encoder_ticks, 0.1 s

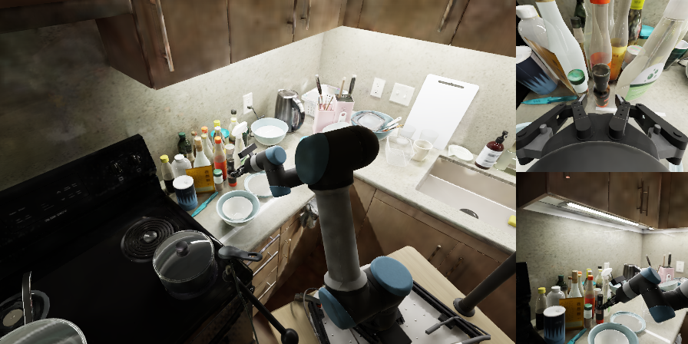R joints -183 -59 110 -185 -69 -20, 710 188 110, 67 33 -67, 44 -90 0, 58. Camera -192 521 920, 69 -33 -65, -43 -90 0
-32,1380,3295,-56,1263,1821,58

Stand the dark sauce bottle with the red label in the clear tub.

-17,1445,3248,-80,1254,1833,58
